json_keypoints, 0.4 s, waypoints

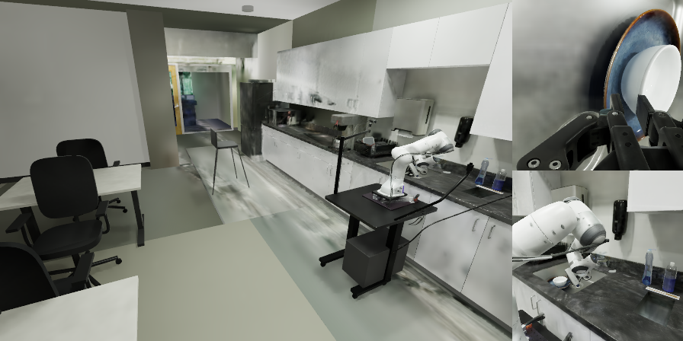R 541 260 -66, -2 72 -69, 2 69 72, 22. Camera -1986 -1243 895, 42 84 -35, 90 -45 0
{"arm": {"points": [543.5, 173.5, 16.9, 540.6, 245.8, -81.0, 541.3, 274.6, -51.0]}}

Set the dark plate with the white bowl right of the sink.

{"arm": {"points": [550.7, 172.1, 12.4, 552.1, 250.0, -81.2, 552.6, 277.0, -49.5]}}
